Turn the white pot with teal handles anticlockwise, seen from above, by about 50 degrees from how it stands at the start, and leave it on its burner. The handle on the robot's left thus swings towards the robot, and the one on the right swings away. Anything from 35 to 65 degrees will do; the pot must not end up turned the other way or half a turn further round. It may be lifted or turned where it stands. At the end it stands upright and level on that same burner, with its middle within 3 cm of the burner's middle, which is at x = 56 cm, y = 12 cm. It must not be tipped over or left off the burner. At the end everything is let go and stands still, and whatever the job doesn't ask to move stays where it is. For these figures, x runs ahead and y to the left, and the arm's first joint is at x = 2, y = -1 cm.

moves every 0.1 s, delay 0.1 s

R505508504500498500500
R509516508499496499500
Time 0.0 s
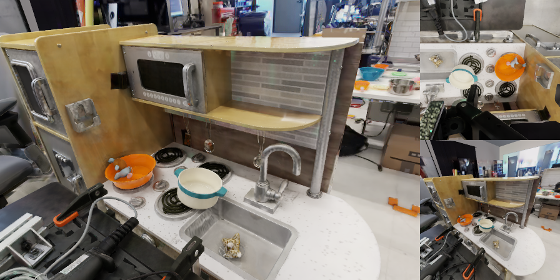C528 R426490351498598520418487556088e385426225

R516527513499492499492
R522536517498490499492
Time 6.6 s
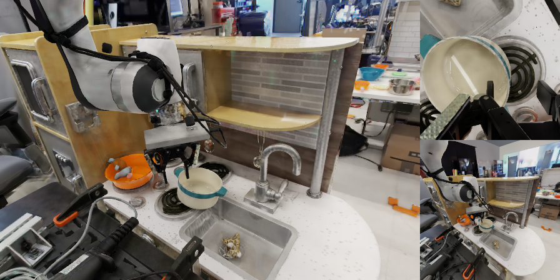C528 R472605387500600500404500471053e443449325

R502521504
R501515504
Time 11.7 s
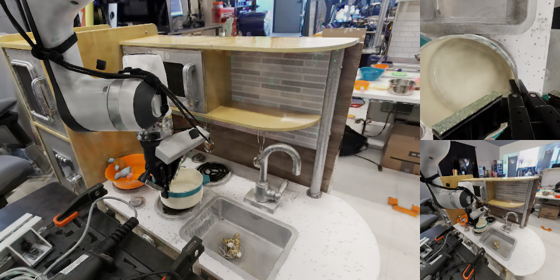C528 R465610379500600497443497418003e447450323

R495503494503479501497
R496505497503484501497
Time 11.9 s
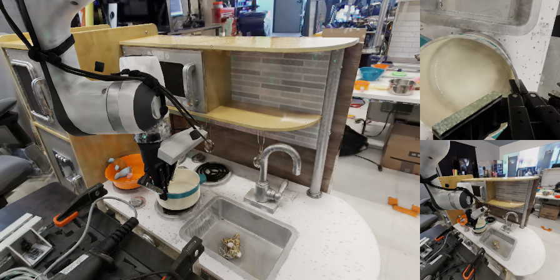C528 R464611377501600497455497411003e448450322

R497505499503489501497
R498508501504492501497
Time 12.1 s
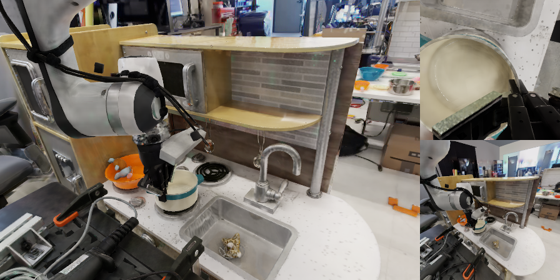C528 R463611376501600497459497409003e448450322

R498510502504494501497
R498511502504495501497
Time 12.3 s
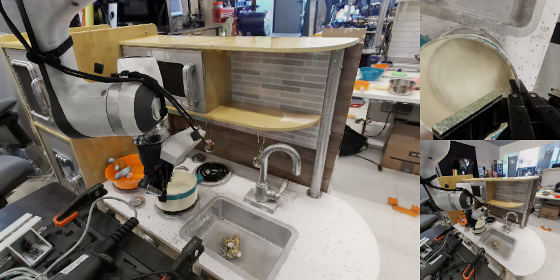C528 R463611377501600497460497408003e448450322

R499510501503495501497
R499510501503495501497
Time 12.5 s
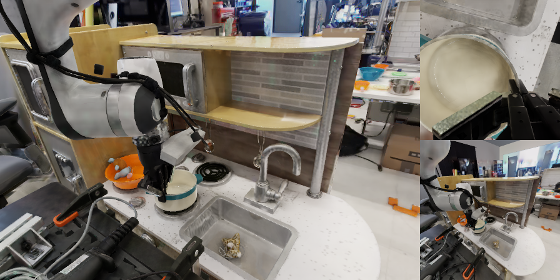C528 R463611377501600497460498408003e448450322

R499509501503496501497
R499509501503496501497
R499509501503496501497
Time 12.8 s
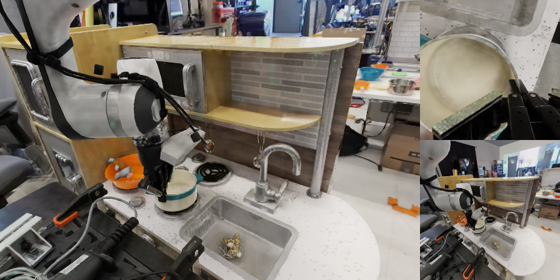C528 R463612377501600498461498408003e448450322

R500508500502497501497
R500507499
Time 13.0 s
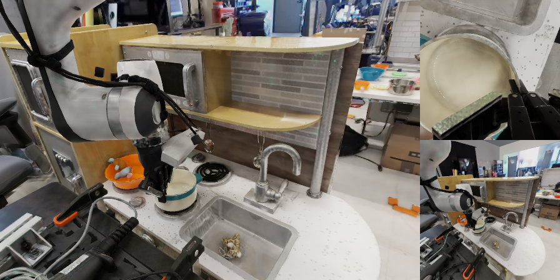C528 R463612377500600499463500407004e449451323

R499505499
R499504499
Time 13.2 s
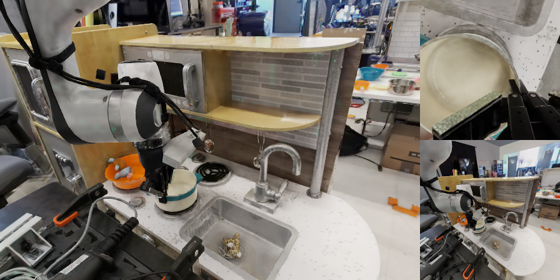C528 R463613377500600500464500407004e449451322

R498503499
R498503499
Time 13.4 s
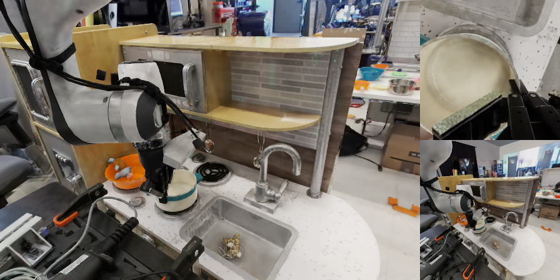C528 R463613377500600500464500407004e449451322

R498503499
R498503499
R498503499
R498503499
R498503499
R498503499
R498503499
R498503499
R498503499500500500518
R498503499500500500518
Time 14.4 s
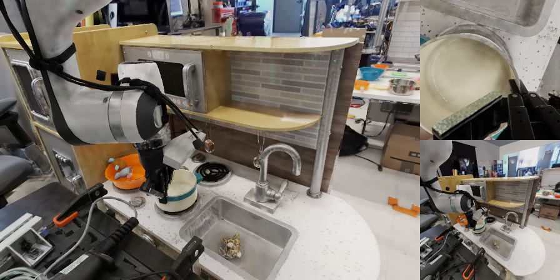C528 R463613377500600500464500407005e450452323

R499502499500500500516
R501498503500500499506
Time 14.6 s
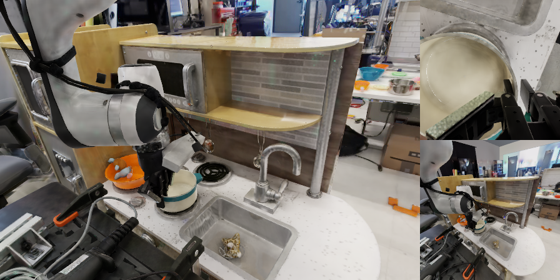C528 R462615376499600499464499407019e450452323

R504493505
R505492506
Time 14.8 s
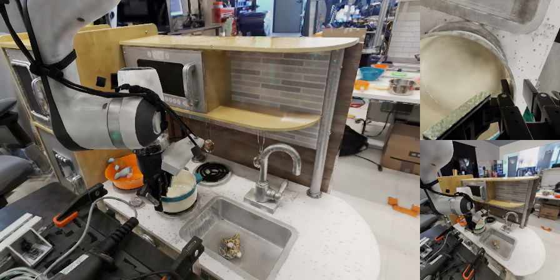C528 R462616376499600499464499407022e450453323

R504493504
R502494501
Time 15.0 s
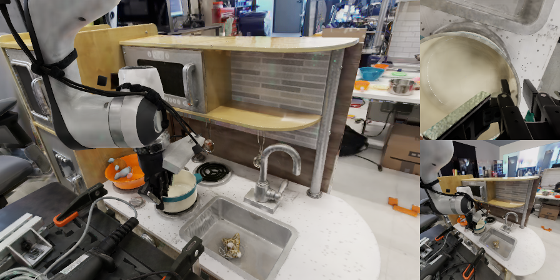C528 R463615377499600500464500407022e450453323

R501495499
R501496498
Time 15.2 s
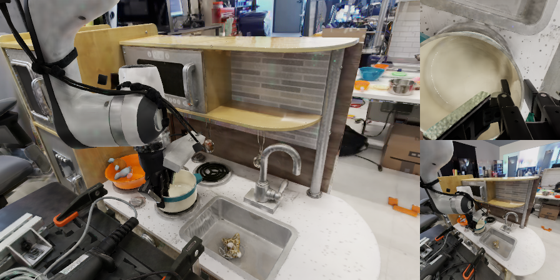C528 R463614378500600501464500407022e450453323

R500497497
R499488496499501500517
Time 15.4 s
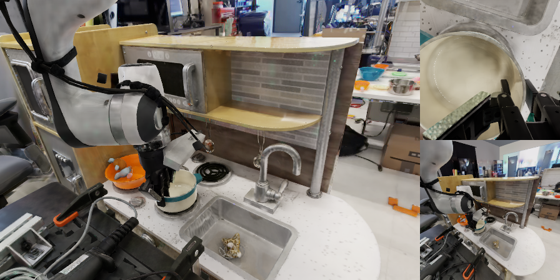C528 R463614378500600501464501407022e449452323

R499479495499501500517
R498460495499501501540
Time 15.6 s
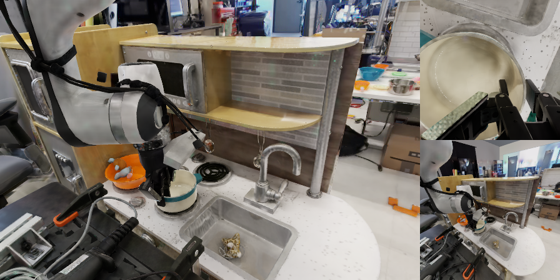C528 R463613378501600501465501407031e449451323

R497445495499501501536
R496433495499501501540
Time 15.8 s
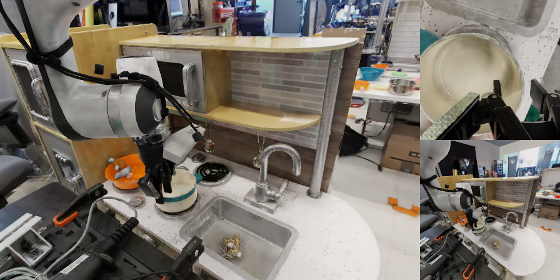C528 R464609378501600500465501406042e448448321

R497428493499501502540
R496437491499500502532
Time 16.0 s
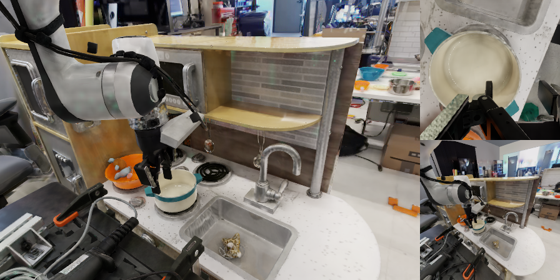C528 R464599379502600500464501407061e447442316

R495448490500500502522
R494469490500500502512
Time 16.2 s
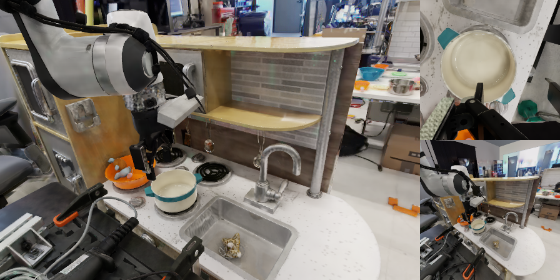C528 R465587379502600500464501407085e444434309

R494485491
R494496493500500503500
